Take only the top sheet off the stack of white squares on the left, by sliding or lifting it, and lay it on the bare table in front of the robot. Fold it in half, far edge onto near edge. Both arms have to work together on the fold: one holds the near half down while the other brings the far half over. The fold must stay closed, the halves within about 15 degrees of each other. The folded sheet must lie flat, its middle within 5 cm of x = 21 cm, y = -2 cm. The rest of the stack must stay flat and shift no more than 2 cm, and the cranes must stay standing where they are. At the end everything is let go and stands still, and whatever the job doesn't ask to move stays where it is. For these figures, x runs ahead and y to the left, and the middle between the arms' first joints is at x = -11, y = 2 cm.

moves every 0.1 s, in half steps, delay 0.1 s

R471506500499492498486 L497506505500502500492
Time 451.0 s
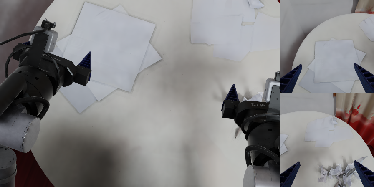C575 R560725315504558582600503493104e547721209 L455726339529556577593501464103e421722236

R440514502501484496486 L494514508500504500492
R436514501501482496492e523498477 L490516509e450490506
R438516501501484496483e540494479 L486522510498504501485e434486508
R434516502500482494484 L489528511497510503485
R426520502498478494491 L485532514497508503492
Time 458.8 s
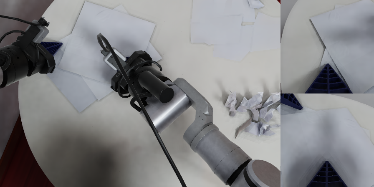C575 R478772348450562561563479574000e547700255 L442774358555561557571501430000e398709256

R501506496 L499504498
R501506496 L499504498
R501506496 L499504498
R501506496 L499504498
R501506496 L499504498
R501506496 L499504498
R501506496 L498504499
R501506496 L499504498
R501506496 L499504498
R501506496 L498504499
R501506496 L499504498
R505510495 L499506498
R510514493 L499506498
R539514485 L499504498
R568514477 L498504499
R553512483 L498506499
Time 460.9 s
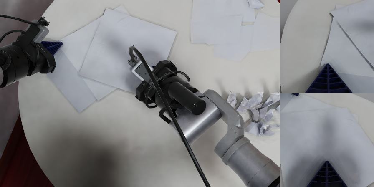C575 R495772341449561561563478575000e564701247 L442773358555561557571501430000e396708257

R549514447495500497500 L497506497
R544514442495500497500 L497506497
R544514434 L497506497
R539512437 L497506497e487488506
R536512436495500497500 L497506497e485488506
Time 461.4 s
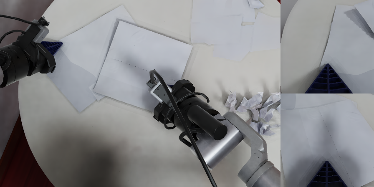C575 R505772328449562560563478575000e576702235 L442774358555561557572501430000e396708257

R535512432495500495500 L497504497
R532510437 L497504497
R532510435 L497506497
R534510430 L497506497
R532508435 L497504497
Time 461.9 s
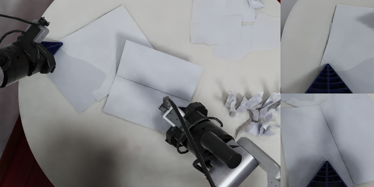C575 R513773313450563559562478575000e584701223 L442774358555561557571501430000e395706257

R530508438 L497504497
R531508439495502497500 L497506497
R527508447 L497506497
R522506459 L497504497e489488505
R518506468 L497504497e487488506
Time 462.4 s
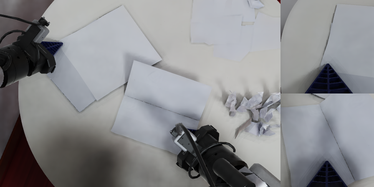C575 R519773299451564559562479575000e590698210 L442774358555561557572501430000e395706257

R517504472 L497506497
R516504475 L497504497
R513504480 L497504497
R510504483 L497504497
R510504485 L497504497
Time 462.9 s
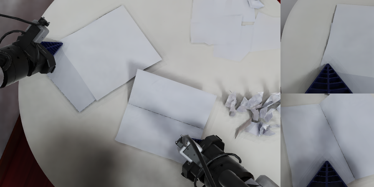C575 R522773294451564558562479575000e592696206 L442774358555561557571501430000e393705258

R511502487 L498504499
R511502487 L497504497
R509502487 L497504497
R506502492 L497504497
R505502496 L497504497
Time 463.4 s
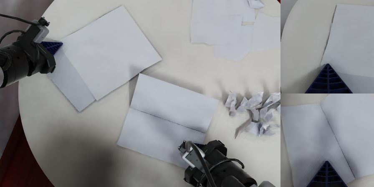C575 R523773291451565558562480575000e593694203 L442774358555561557571501430000e393705258

R504502499 L497504497
R504502499 L497504497
R504502499 L497504497
R504502499 L497504497
R504502499 L497504497
L497504497
L497504497
L497504497
L497504497
L497504497
L497504497
R502502499495506505500 L497494497
R502502499489514511500 L497482497
R502502499487516514500 L519462493498508499500
R502502501489514513500 L541444491496516495500
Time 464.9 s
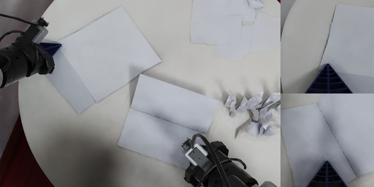C575 R524773290451565558568487572000e593694203 L442773356555563555571500429000e392704258

R501502502494510508500 L539446497498514494500
R501502502493508506500 L544464488498510494500
R501502502492510508500 L559476473496512495500
R501502502493510510500 L567480465496516495500
R500504500495506505500 L541484482498510494500
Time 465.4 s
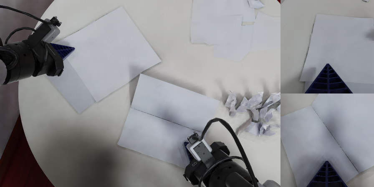C575 R524773291451565558575499566000e593695202 L453765350563564544561494421000e391702259

R500502500 L543486482498508494500
L555490472496512495500
L571488464496516493500
L543488484498508494500
L543492484496508495500
